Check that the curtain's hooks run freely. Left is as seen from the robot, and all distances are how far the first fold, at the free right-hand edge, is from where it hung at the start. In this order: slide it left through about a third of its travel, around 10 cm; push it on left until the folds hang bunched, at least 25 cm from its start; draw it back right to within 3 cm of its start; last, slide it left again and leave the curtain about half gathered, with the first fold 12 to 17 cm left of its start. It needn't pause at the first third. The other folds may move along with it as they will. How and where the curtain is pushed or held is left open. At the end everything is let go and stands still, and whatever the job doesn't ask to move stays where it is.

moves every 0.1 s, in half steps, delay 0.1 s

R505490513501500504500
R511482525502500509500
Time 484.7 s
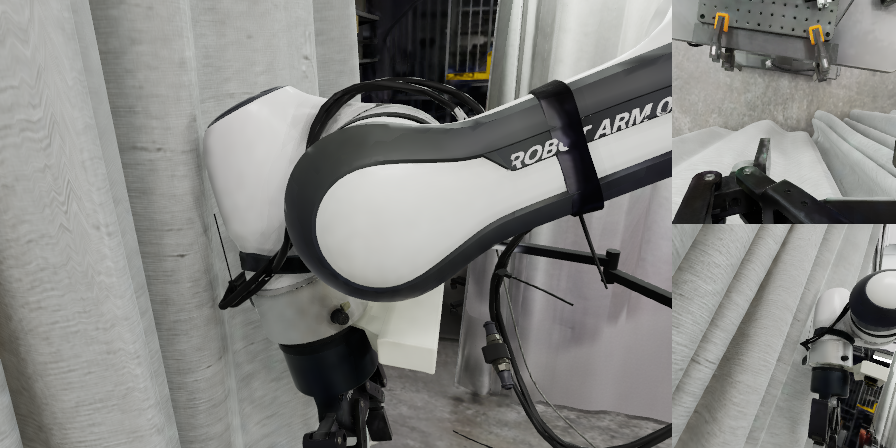C518 R511590335530595497475504403088e608500319

R523460554504498521500
R535442582506496530500
R550422607507494541500
R561410622510494547500
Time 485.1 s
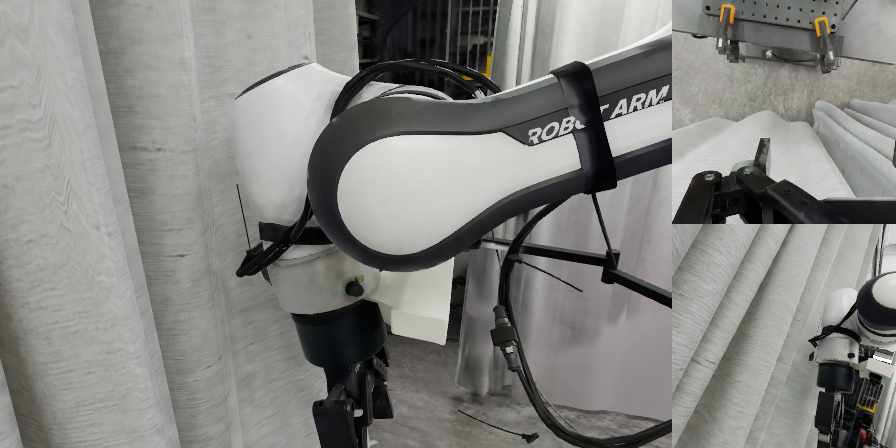C518 R513586342523597497474503403088e613502318

R564406627511494552500
R565406625513492554500
R561410624513492552500
R557414623514492550500
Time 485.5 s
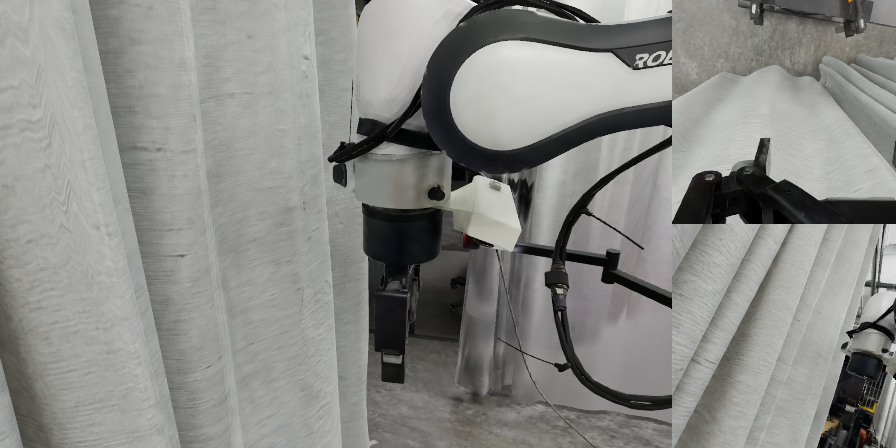C518 R520572360499600500475500403088e630508314

R552414624514492550500
R548414625514492548500
R542414626514492548500
R537412627512492548500
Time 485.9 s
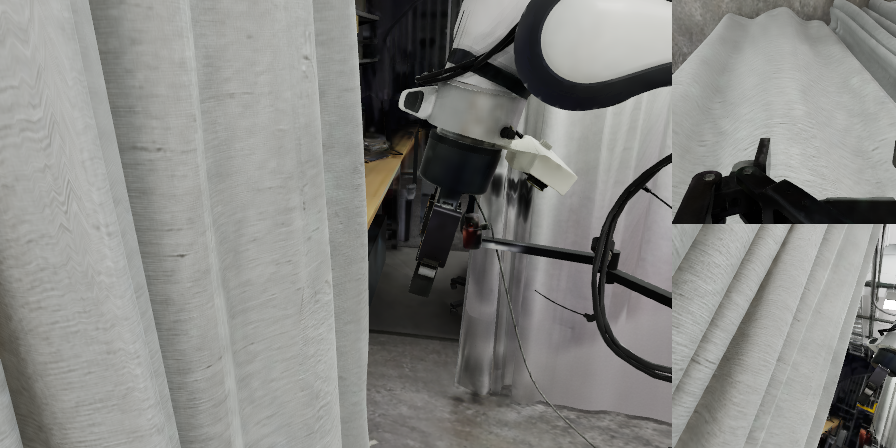C518 R526558379474597504478498403088e642515311

R533406630512494546500
R528402633512494546500
R520400633513494544500
R510398631512492546500
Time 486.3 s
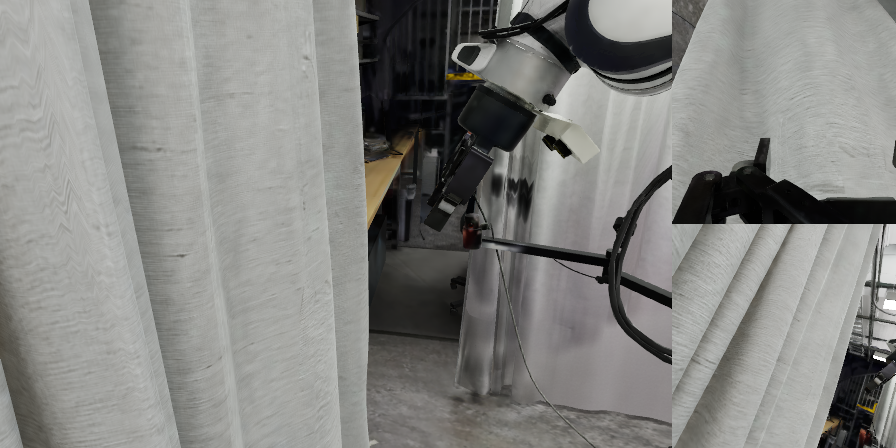C518 R531546398452587509479498402088e648519313

R496396628510490547500
R484396630508490547500
R467398630508490547500
R454400633509490545500
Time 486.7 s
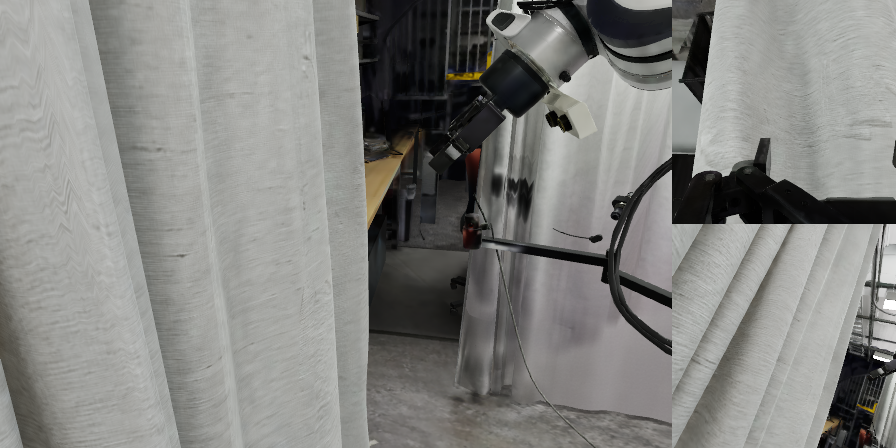C518 R533532417432573512482499402088e651520321

R440410624507492541500
R432420614508492539500
R433436590508494530500
R437450572507496524500
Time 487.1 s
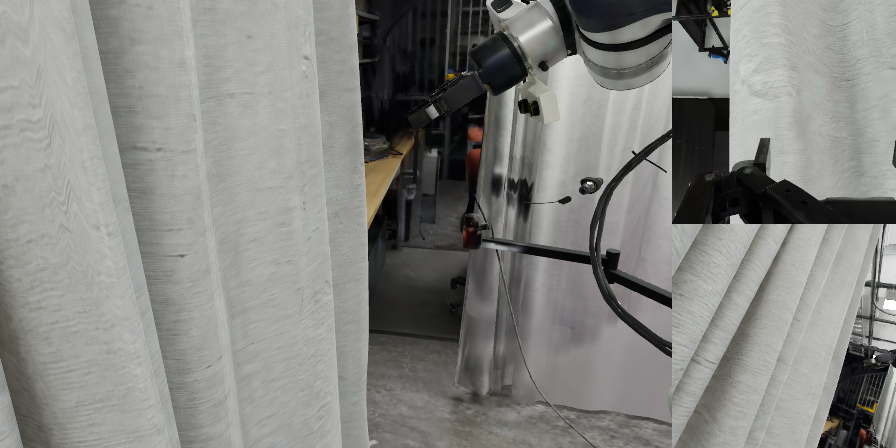C518 R526520433418556511485498401088e650520335

R454464551507498516500
R467472538506498511500
R482480527505498507500
R491484521503498505500
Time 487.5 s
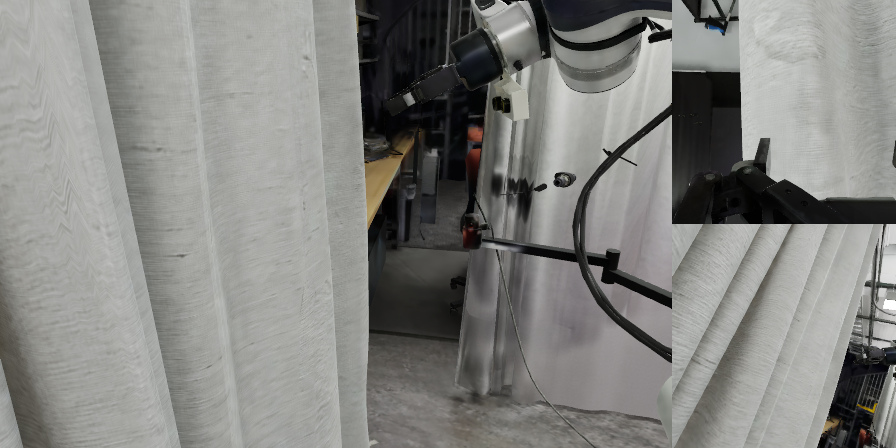C518 R519516439413549511487498401088e647519342

R494488517
R495488515
R495490513
R495490513
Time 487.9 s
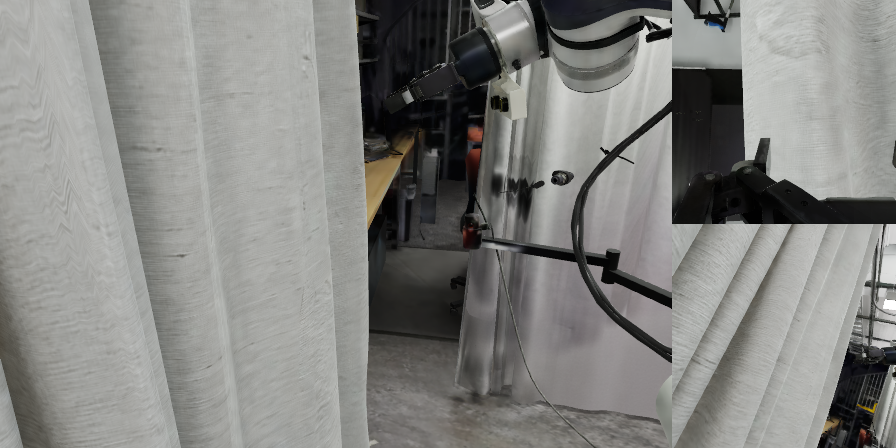C518 R519516440413548511487498401088e647519343

R495492513
R496496509
R497498505
hold
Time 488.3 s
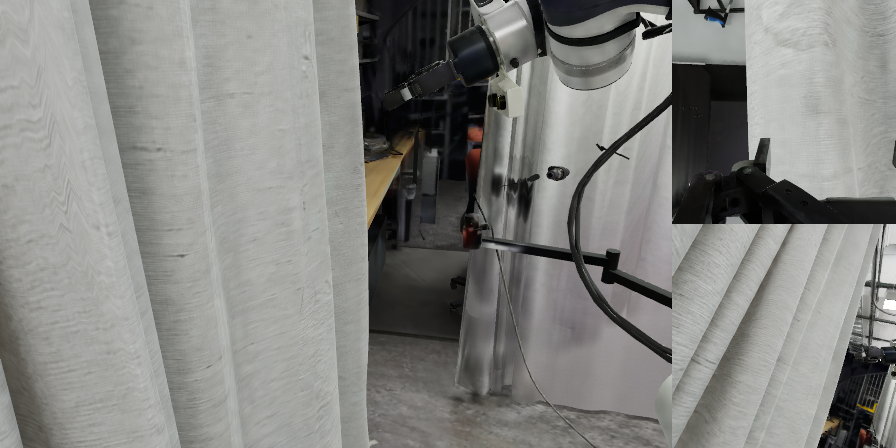C518 R518514441412547511488499401088e646518344

hold
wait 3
R487502503
R472500506
R452500514
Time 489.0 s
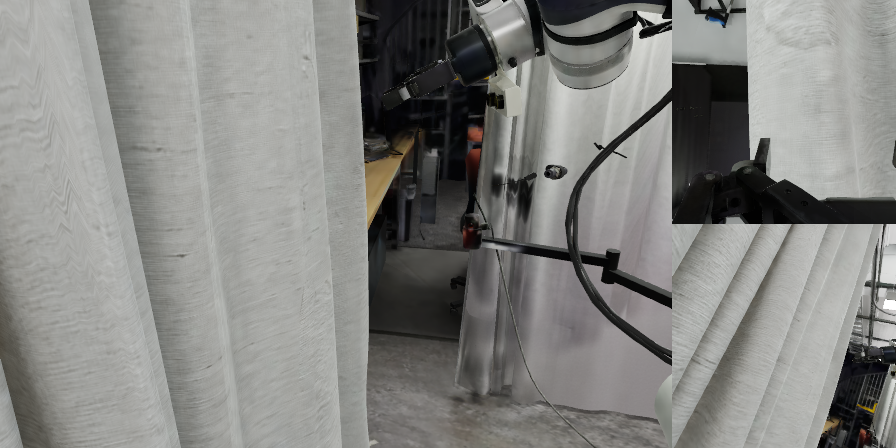C518 R517514442412547511488500401088e645518344

R436500521
R434500522
R438500519
R451498516
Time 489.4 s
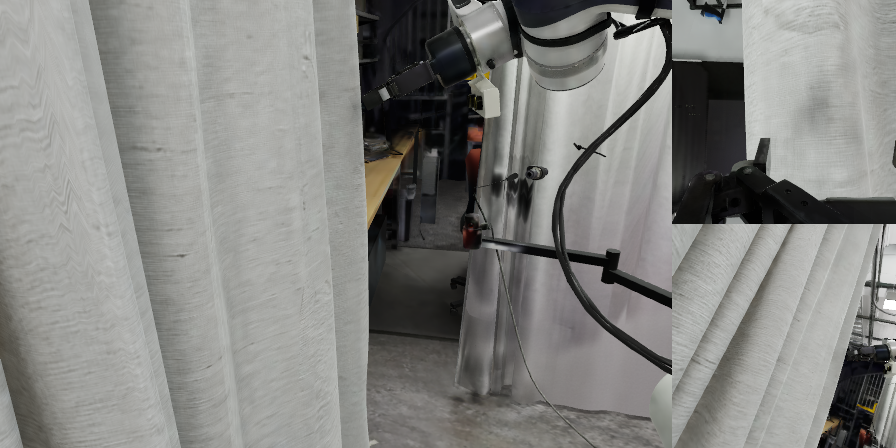C518 R509515443412547510488499401088e641516348

R464498513
R475496511
R481498510
R484498509
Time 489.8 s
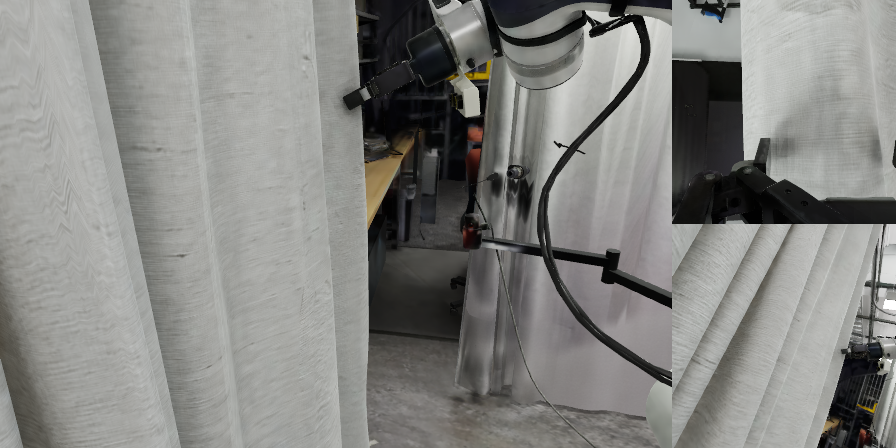C518 R504515444412547510488500401088e637514350

R486498507
R487498505
R487498505
R489500504
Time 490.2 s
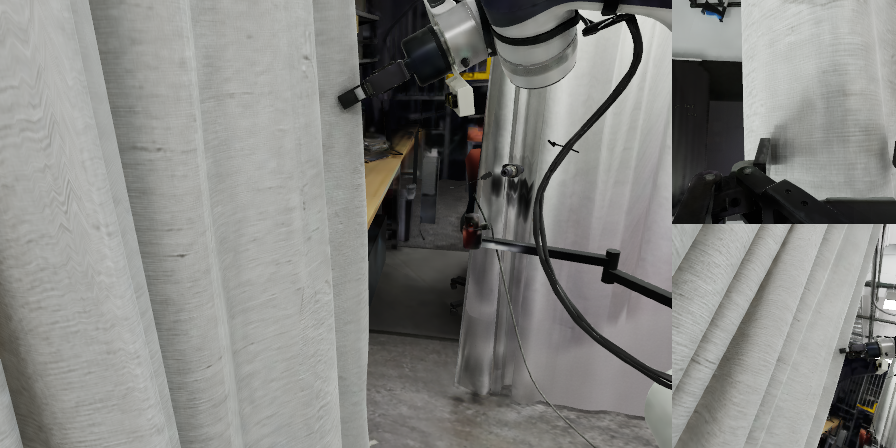C518 R502514445413547511488500401088e635513351

R491500504
R491500504
R491500502
R491500502
R491500502
R491500502
R491500502
R488500489500502500486
R485500476500502500486
R477500448500502500486
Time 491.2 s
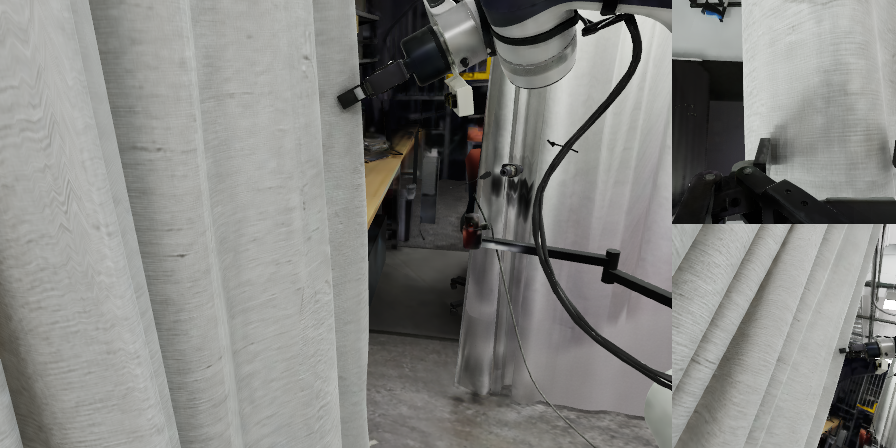C518 R502514445413547511488500401088e635513351

R471500420
R462500383
R454500357
R449500341
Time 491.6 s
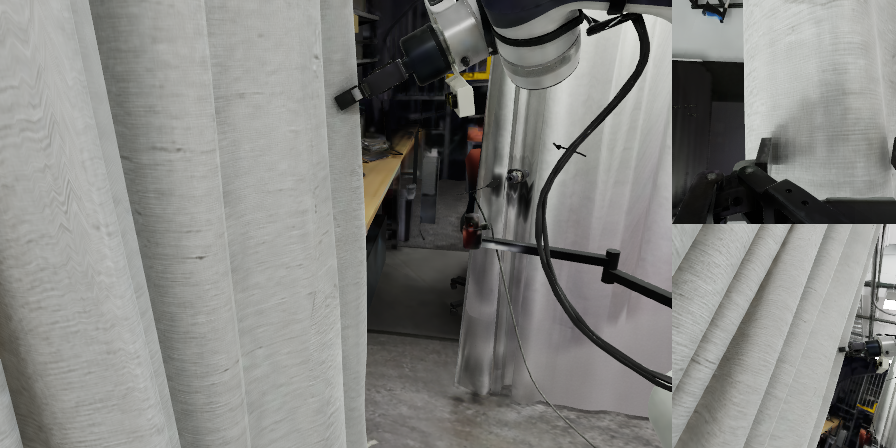C518 R501514439413548512487500401086e636513347

R448500337
R448500337
R448500337
R450500337
